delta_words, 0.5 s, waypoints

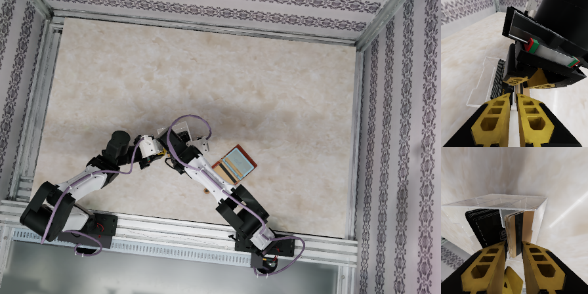R -154 1396 245, -25 92 30, 25 36 -90, 20. L -196 1376 245, 81 51 28, 32 0 -95, 7. Camera 1451, 0 98 18, 100 0 0

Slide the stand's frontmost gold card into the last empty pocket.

R right 0 tipaway 0 close 1 L left 3 down 23 near 7 tipnear 3 tipleft 1 close 1
